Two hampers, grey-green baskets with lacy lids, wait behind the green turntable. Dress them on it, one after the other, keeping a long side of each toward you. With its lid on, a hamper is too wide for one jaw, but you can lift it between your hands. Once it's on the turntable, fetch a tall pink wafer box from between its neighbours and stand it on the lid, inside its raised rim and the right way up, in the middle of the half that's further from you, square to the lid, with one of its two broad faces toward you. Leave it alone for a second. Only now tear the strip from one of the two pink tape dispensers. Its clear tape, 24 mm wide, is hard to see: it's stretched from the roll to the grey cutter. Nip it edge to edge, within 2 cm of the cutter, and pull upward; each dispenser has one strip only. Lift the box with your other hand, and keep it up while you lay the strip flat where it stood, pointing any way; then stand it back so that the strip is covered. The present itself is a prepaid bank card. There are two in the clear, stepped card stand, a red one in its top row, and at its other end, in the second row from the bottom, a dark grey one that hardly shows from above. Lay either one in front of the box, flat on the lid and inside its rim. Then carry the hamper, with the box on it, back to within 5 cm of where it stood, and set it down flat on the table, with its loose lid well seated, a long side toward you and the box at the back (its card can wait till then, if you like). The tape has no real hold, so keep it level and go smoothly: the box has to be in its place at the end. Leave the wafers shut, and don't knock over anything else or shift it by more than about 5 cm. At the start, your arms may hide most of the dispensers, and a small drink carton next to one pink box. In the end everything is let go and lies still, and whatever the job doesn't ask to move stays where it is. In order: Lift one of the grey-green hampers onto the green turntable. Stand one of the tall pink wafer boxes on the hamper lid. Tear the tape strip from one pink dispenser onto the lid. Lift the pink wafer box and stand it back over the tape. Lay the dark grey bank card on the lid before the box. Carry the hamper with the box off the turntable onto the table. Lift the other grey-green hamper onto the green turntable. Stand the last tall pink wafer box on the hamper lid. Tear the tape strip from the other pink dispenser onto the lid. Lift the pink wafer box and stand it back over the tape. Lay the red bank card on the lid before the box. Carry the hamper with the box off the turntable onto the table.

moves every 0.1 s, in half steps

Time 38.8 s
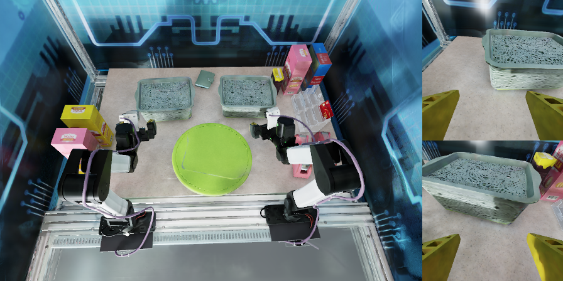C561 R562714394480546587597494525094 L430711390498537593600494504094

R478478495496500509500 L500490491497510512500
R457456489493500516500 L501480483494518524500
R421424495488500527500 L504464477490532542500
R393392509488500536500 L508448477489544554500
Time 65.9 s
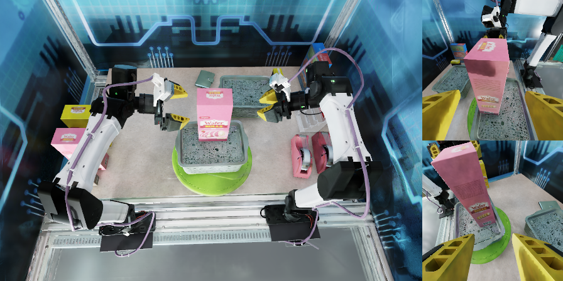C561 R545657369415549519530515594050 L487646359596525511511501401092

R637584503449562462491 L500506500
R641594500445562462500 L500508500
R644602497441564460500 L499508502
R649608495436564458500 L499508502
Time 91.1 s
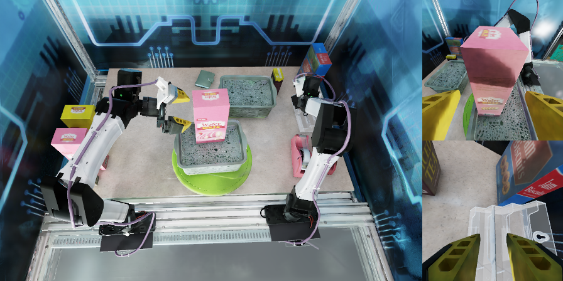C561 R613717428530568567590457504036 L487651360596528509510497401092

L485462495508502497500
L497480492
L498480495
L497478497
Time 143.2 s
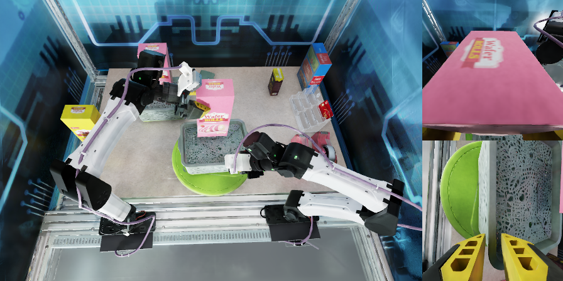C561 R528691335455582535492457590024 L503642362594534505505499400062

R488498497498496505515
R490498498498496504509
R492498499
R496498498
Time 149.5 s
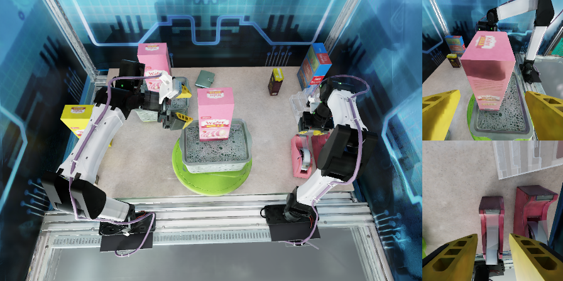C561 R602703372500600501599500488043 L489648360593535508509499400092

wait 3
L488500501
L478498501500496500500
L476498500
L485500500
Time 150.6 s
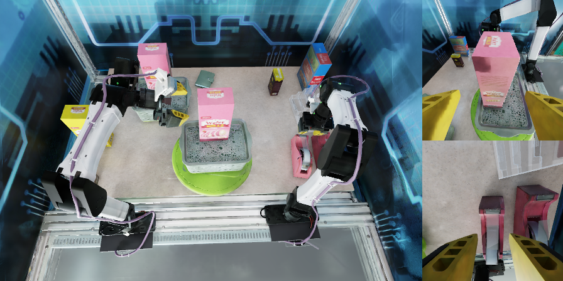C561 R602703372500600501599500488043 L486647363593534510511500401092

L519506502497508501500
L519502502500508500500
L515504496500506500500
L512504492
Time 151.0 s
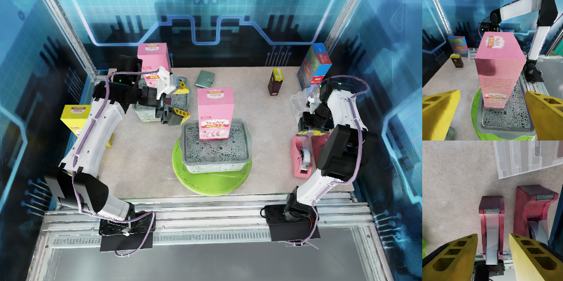C561 R602703372500600501599500488043 L487647364593535509510500400092

L510504493
L507504494
L507504494
L507504494
L506504496
L503504497
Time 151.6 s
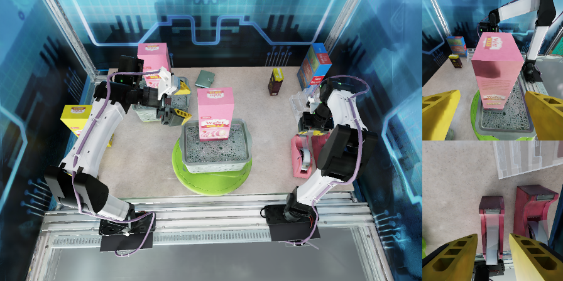C561 R602703372500600501599500488043 L488647363594535508508500400092

L503504499
hold
L500504500
L500504500
L500504500
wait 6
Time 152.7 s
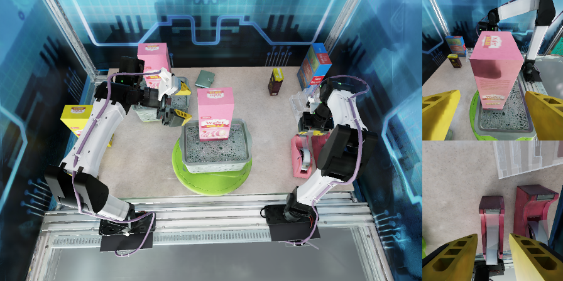C561 R602703372500600501599500488043 L489648363594535507508499400092

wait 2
R500512500 L512500503
R500524500 L525500503
R499540502 L544502505
R499552502 L551504508
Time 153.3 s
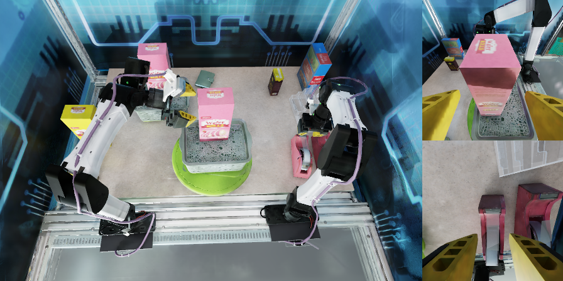C561 R601705371500600499599500488043 L493648361594533504504500400092

R499548506 L541506516499492502500
R502540510 L533510524498490504489
R503532512507500499500 L527514528498488504489
R501530512 L525516527498488504494
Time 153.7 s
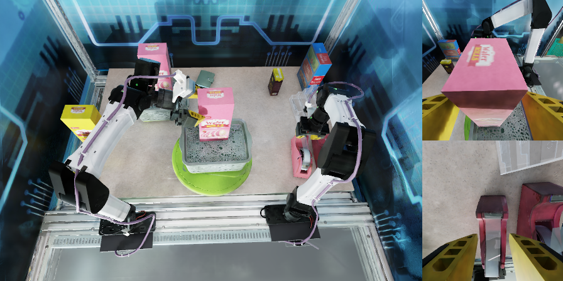C561 R601710370500600499599500488043 L499648361594533503503500400082

R502528510 L523516521500490504500
R503526508 L517512521500488504500
R501526507 L514512522501488503500
R501526507 L512516521500490504500
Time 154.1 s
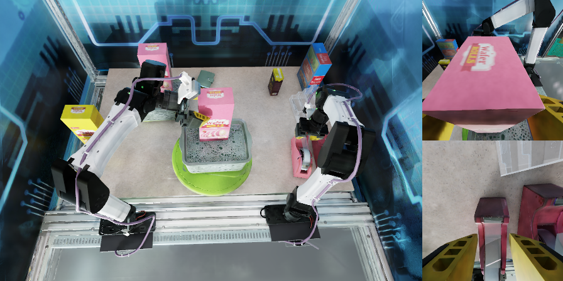C561 R601712371500600500599500488043 L503650361594533503503499400082

R502526505 L512514521501490503500
R502526505 L511512520501490503500
R500522504 L506510520501490503500
R500518504 L504506520500490504500
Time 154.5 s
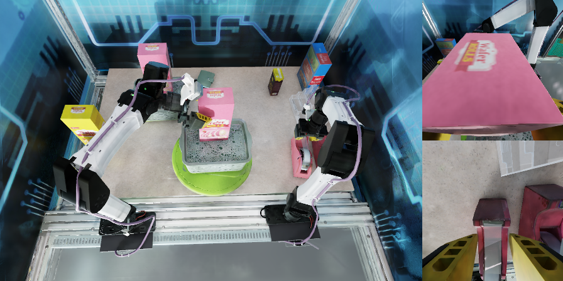C561 R601714371500600500599500488043 L504652362594533503503499400082

R500514504 L502504521501490503500
R501514503 L501504518500490504500
R501514503 L501504518501490503500
R501510503 L499504517500490504500
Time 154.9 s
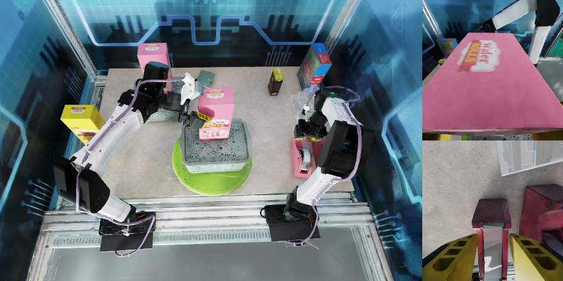C561 R601715371500600500599500488043 L504652363594533504505499400082

R502504505 L500504515501492503500
R500502504 L500502511
L499500506
hold
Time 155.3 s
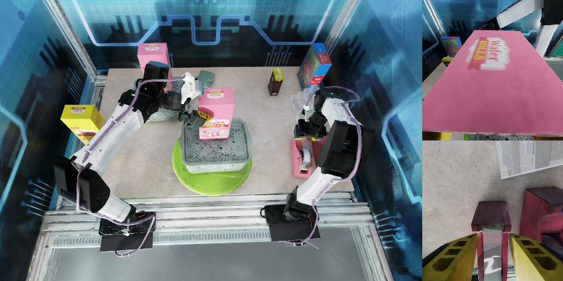C561 R602716372500600501599500488043 L504653364594534507508499400082

hold
hold
R499500497498500499460
R501500498498500499460
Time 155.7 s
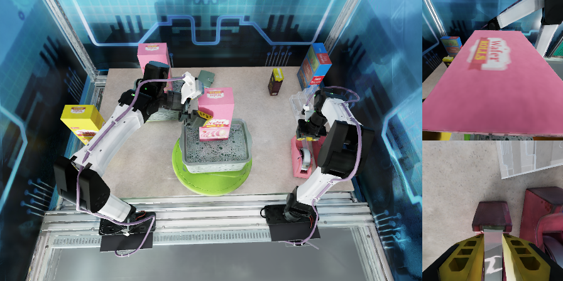C561 R601716372500600501599500488023 L504653364594534507508499400082

R501500498498500499477
R501500498498500499478
R501500498498500499478
hold
R501494498
R501490498
R501476498
R501462498
R501436498
R501412498
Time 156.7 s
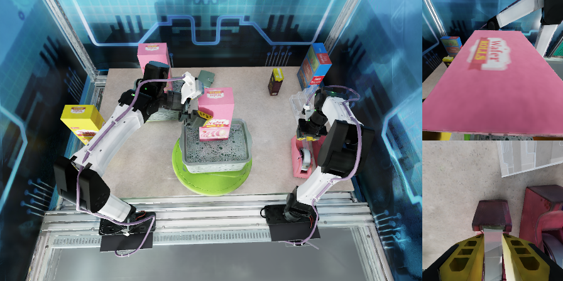C561 R601713371499600499599501488023 L504653364594534507508499400082

R500398500
R501398503
R497430488
R496454480
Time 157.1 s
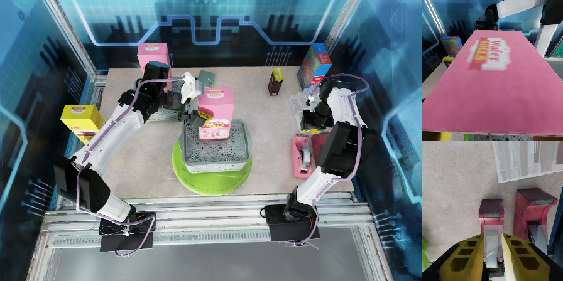C561 R602703374500600501599500488023 L504653364594534507508499400082

R495468482
R497470488
R499470493
R500470496
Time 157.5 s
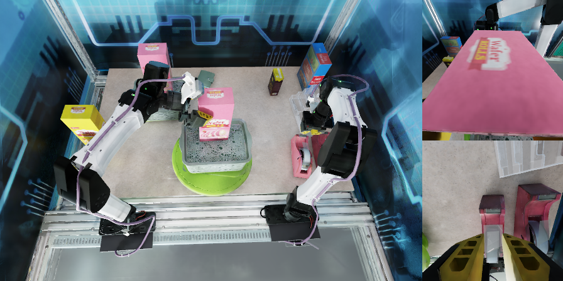C561 R602703372499600498599501488023 L504653364594534507508499400082

R501472498505500498490
R500478500505500498490
R500490500
hold
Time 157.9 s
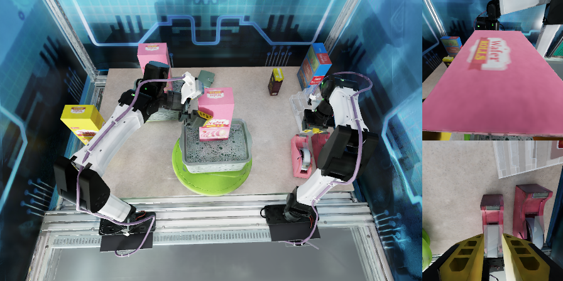C561 R602699371500600501599500488023 L504653364594534507508499400082

hold
hold
hold
L501498498500500500471
L501500498500500500471
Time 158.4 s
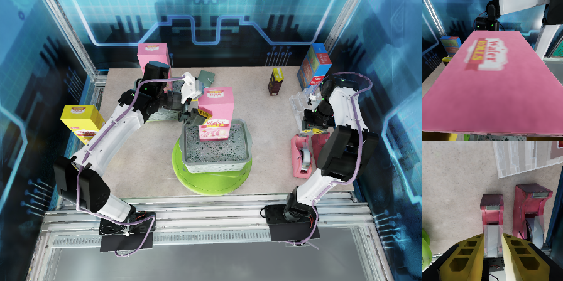C561 R602699371500600500599500488023 L504652364594534507508499400068

L500500500500500500484
L499500502502500501491
L499500502502500501492
L499500502500500500492
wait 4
R471490500504494500490 L503480499503500499490
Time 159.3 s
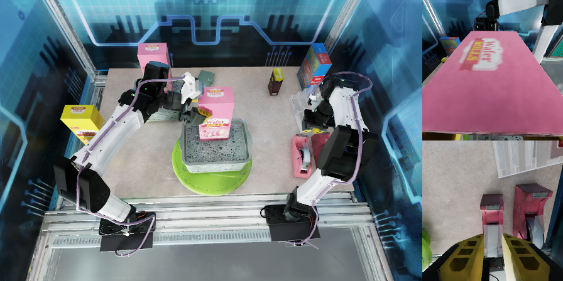C561 R601699371500600500599500488023 L504652364594534507507499400061

R443480501509488500490 L503460499506502496490
R398462498515478500490 L503422497509502495490
R368446491520474500490 L502388496512504492490
R352440482521472503490 L498360490515502491490
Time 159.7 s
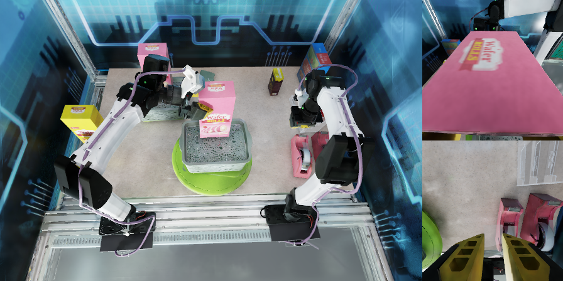C561 R585692373500600510600499502023 L505644365594534507507500400061

R349446476518472504490 L492354483512500492490
R350448472513474506490 L467382470506490496490
R352444477513474506490 L447412463499480497490
R353440480515474505490 L411452449495462498490
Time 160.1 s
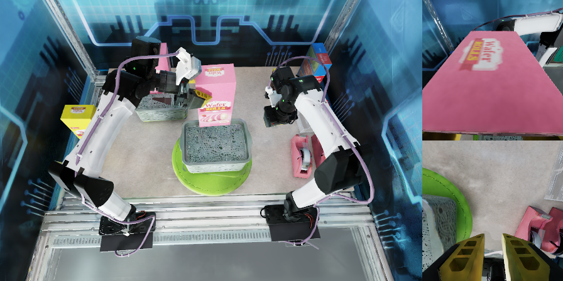C561 R558684371494598519597501523023 L502629363594532512511504401061

R353444480514474504490 L379458437497446497490
R353462475509476504490 L359468423502438496490
R351478479504476502490 L359472423502436496490
R354496478501474498490 L381492442496442498490
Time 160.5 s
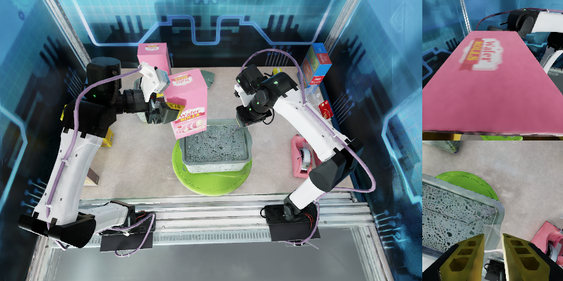C561 R535676367487596524592502540023 L483627353588532535536503407061

R351504479499474497490 L399512461491448500490
R375518481498476495490 L439516485489464500490
R397530484498480495490 L466510498494478499490
R441540489498488495490 L487496501498488499490
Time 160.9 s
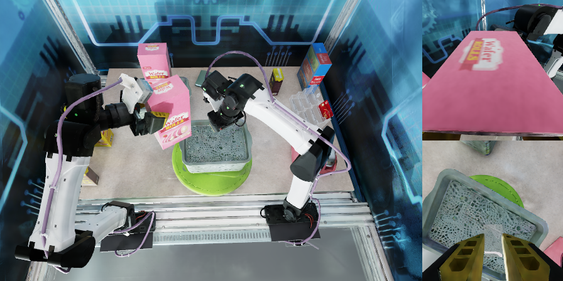C561 R511677364484596521584502554023 L472630348579536549553499415061

R467544496500492496490 L491488500503492497490
R485530504 L493484501505494498490
R490526507 L494482499506494496490
R490520507 L494482499506496496490
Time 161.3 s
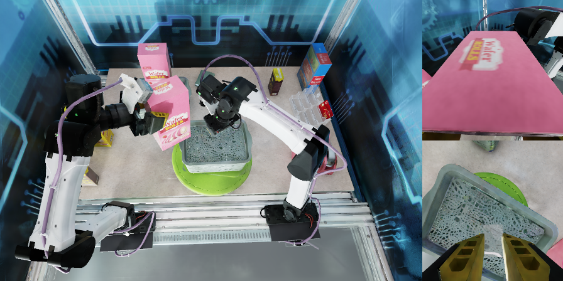C561 R509680362485597520583501556023 L471631348578537550555497417061

R491520505 L496482498508496497490
R491520505 L496482498508498497490
R491520505 L500486500507500499490
R492516503 L501488503507500499490
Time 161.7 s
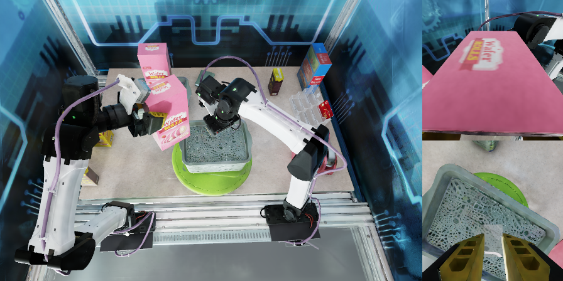C561 R508681363485597520583501556023 L471629347577536552556498417061

R492512503 L502492505
R495510502 L501494503
R497506501 L501496503
hold
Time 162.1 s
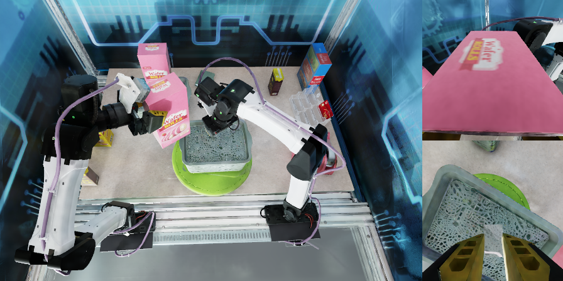C561 R507682363485597520582501557023 L471628348578534553556499417061

hold
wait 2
R502510501
R504520502
R504520502
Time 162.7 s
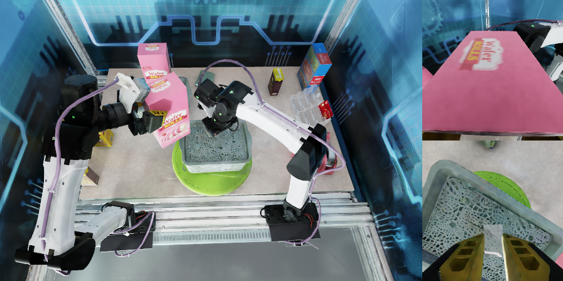C561 R508685363487597519582500557023 L471628348578534553557500418061

R500514504
R499506506
R499508506
R502506505
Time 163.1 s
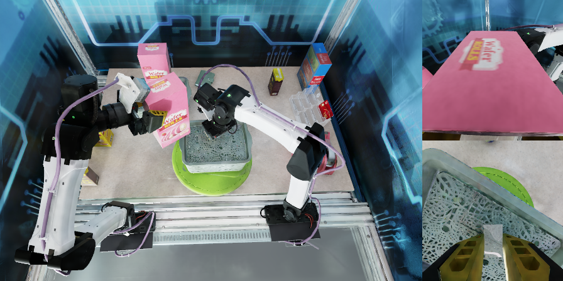C561 R508689363488597518582500557023 L471628348577534553557500418061

R499498506504500506490
R499496506504500506490
R500496504504500506490
R503494503504500506490
